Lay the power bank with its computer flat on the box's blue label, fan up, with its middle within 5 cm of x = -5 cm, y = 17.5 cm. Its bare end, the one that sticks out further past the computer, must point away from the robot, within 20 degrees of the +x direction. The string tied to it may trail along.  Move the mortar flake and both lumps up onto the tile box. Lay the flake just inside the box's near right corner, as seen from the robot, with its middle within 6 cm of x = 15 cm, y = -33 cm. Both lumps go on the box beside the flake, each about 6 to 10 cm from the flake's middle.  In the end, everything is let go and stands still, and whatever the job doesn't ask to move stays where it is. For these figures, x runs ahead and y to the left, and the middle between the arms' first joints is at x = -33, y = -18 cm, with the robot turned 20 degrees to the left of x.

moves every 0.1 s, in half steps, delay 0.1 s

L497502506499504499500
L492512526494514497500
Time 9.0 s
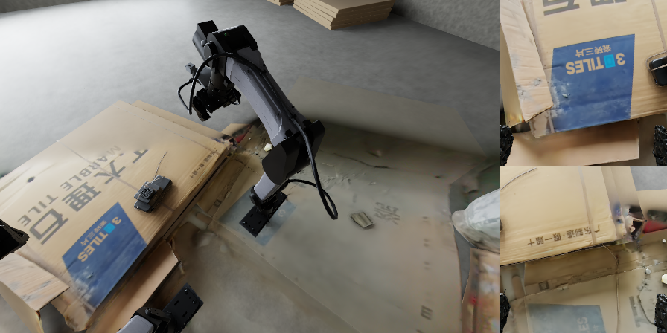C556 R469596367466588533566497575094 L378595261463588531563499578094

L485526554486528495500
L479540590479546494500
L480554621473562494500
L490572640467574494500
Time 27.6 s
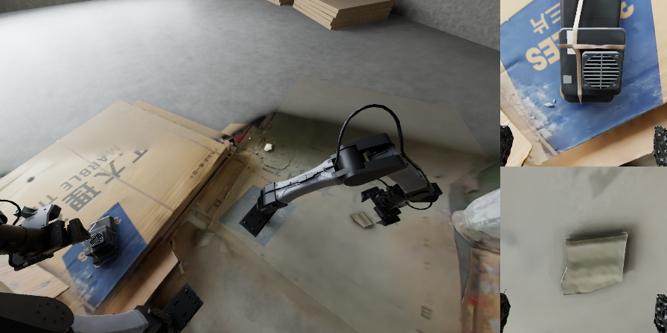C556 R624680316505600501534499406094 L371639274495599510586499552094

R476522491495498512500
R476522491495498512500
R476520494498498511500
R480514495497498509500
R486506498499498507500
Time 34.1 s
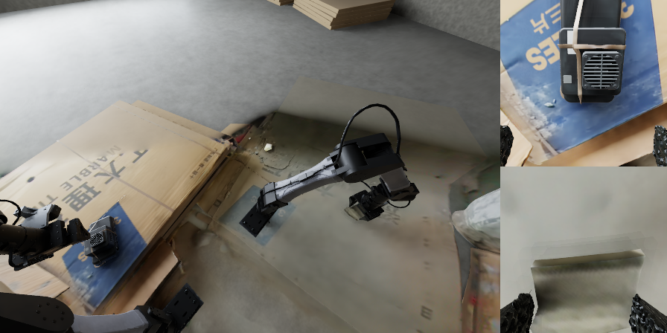C556 R613689322496600495547498412063 L371639274495599510586499552094

R469456569508474494490
R471456563508478491490
R476452573511474488490
R474452577511474485490
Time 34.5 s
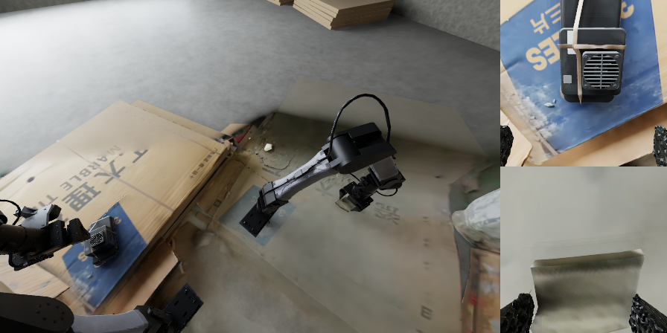C556 R604687329494600494557499418063 L371639274495599510586499552094

R481456567511476488490
R476456570511476488490
R473456573511474488490
R470458565512478490490
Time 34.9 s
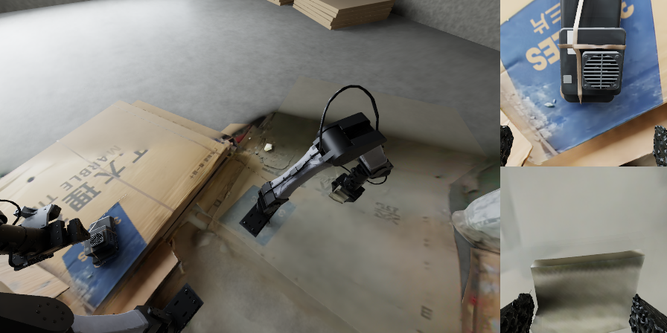C556 R596684338495600494568499426063 L371639274495599510586499552094

R467458571512474490490
R466458572512474490490
R468462566512478492490
R463460569512476492490
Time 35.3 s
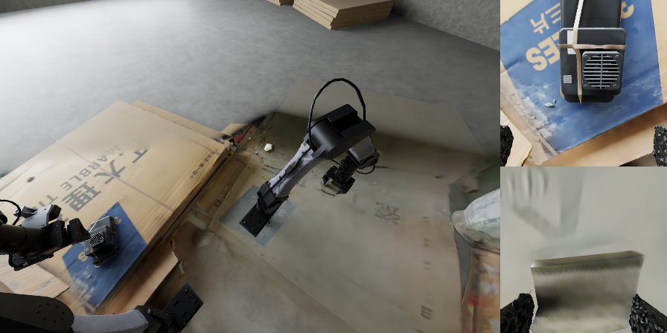C556 R588682346497600493576498435063 L371639274495599510586499552094

R457460569512476492490
R458462562512478492490
R456462565514476494490
R451462567514478494490
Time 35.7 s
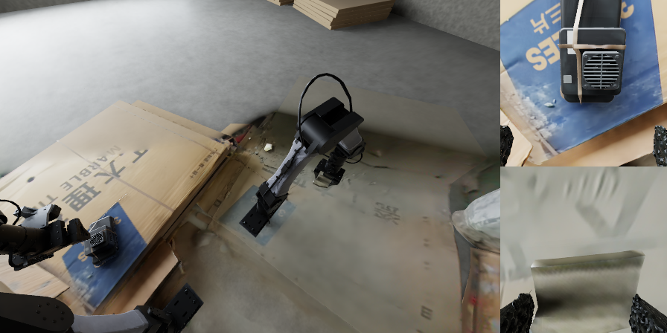C556 R581680353498600493583498445063 L371639274495599510586499552094

R455464560513480495490
R449464564513478495490
R444462563514478497490
R448466553513482498490
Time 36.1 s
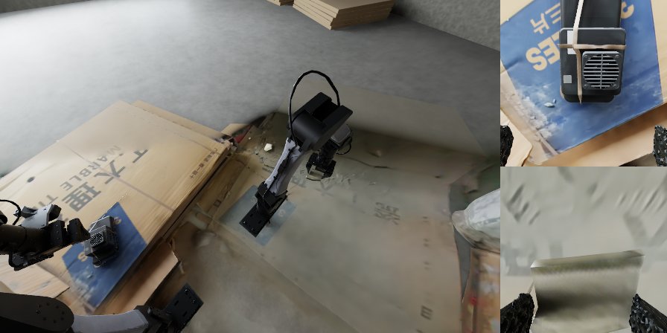C556 R571677361500600494591497459063 L371639274495599510586499552094

R441464554511482500490
R435464555511482500490
R437466548510484501490
R430466546509482503490
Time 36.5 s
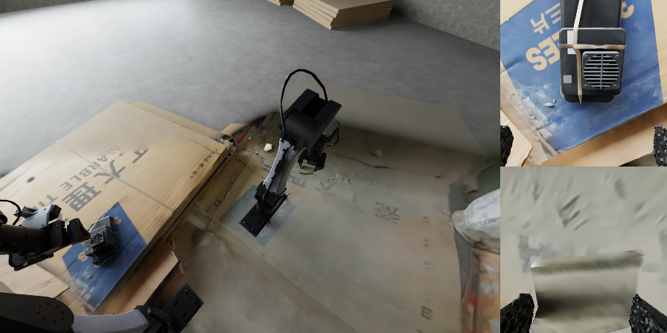C556 R563675368502600496595496470063 L371639274495599510586499552094

R427466544509482503490
R433468539507484504490
R426466538509482505490
R424466538509482505490
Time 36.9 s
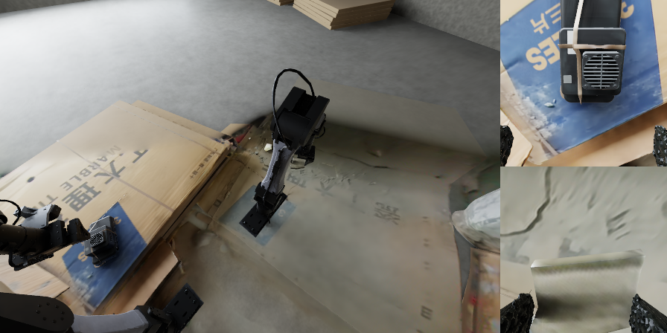C556 R553673374503600496598496482063 L371639274495599510586499552094

R429466535509486505490
R421466535509482505490
R418466533506482505490
R426466530506484505490
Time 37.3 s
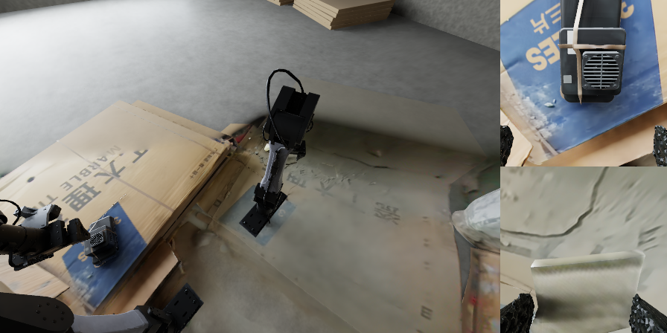C556 R544672378504600496600496492063 L371639274495599510586499552094

R420464530507484507490
R421460533509484505490
R429460532509486505490
R422458537510482507490
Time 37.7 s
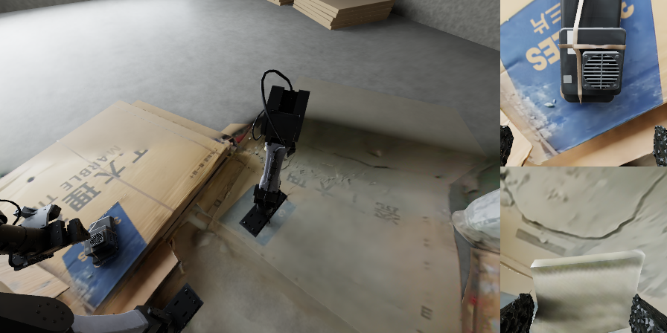C556 R532671380504600495600497505063 L371639274495599510586499552094

R422454540510482507490
R429456538510484507490
R421456538510482507490
R415458533509482508490
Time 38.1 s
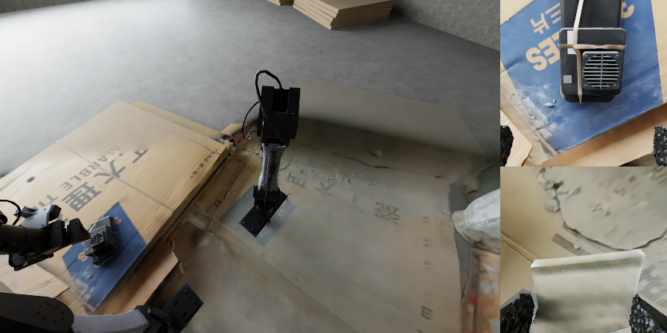C556 R521668385505600496598496518063 L371639274495599510586499552094

R422460528507486507490
R417462527506484508490
R416464526506482508490
R423468521503484508490
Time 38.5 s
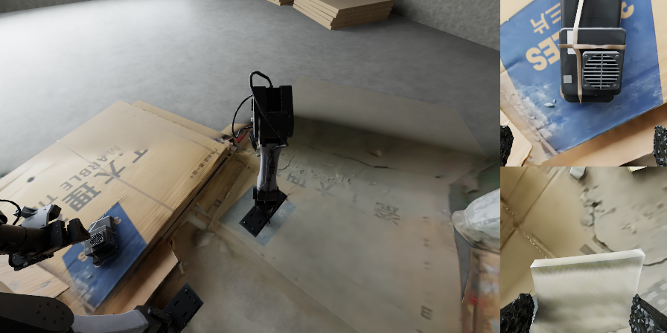C556 R509665388505600499595496530063 L371639274495599510586499552094

R417472519503482508490
R411476516500482508490
R420480513499484507490
R414480513499482507490
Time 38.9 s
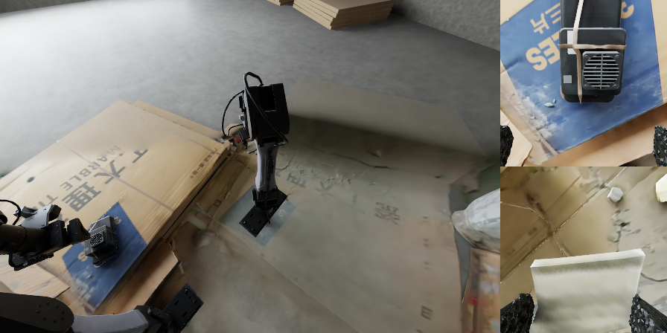C556 R499663390505600500592495540063 L371639274495599510586499552094

R413478512499482507490
R420480510499484507490
R415478509499482507490
R412480506497480509490
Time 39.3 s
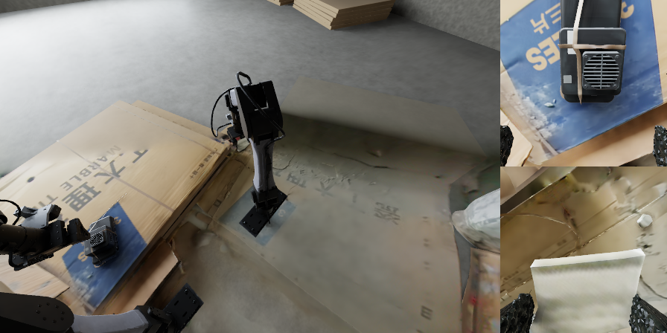C556 R488662391505600501587495550063 L371639274495599510586499552094

R421482506497484509490
R414482502499482507490
R409484498496480507490
R416484499496482507490
